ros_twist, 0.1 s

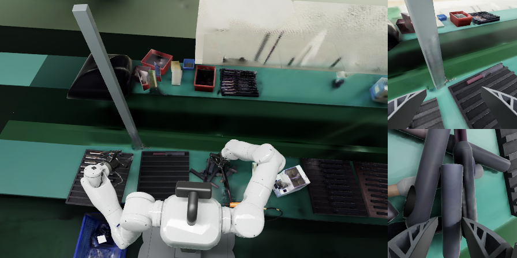R 433 -128 57, 2 34 -94, 28 90 34, 34. L 363 412 235, 76 -31 -57, -37 -93 1, 90. Camera -154 2 1423, 52 2 -85, 7 -100 2

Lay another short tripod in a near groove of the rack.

right_twist: {linear: {x: -0.001, y: 0.008, z: -0.014}, angular: {x: 0.00, y: 0.00, z: 0.00}}
right_gripper: {position: 0.034}
left_twist: {linear: {x: 0.000, y: 0.000, z: 0.000}, angular: {x: 0.00, y: 0.00, z: 0.00}}
left_gripper: {position: 0.090}
